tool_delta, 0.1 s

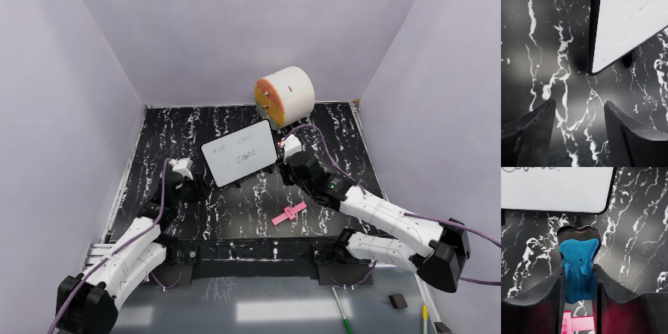R 116 664 383, -34 53 78, 88 -11 46, 19. L -186 759 352, 33 57 76, 92 -38 -11, 49. Camera 851, 0 86 51, 100 0 0

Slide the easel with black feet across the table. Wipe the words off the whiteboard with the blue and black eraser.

R526487508496509504488 L513504491465501508501
